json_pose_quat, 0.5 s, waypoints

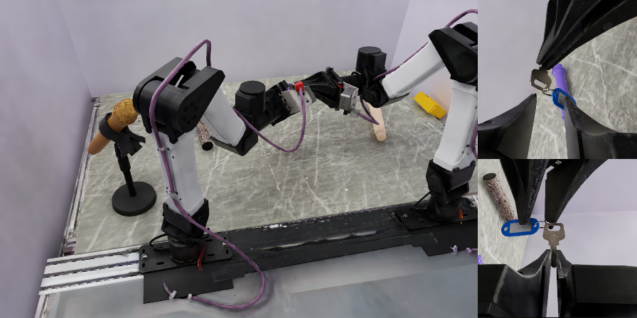R 338 -43 196, -4 100 -3, 4 3 100, 6. L 319 4 180, 64 -77 1, -53 -45 -72, 33. Camera -489 273 687, 75 -13 -65, -18 -98 -1
{"right": {"position": [0.338, -0.043, 0.196], "rotation": [0.029, -0.003, -0.716, -0.697], "gripper": 0.006}, "left": {"position": [0.319, 0.004, 0.180], "rotation": [0.026, 0.467, -0.525, 0.711], "gripper": 0.033}}

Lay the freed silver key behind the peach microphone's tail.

{"right": {"gripper": 0.000}, "left": {"position": [0.319, 0.002, 0.183], "rotation": [0.047, 0.452, -0.539, 0.709]}}
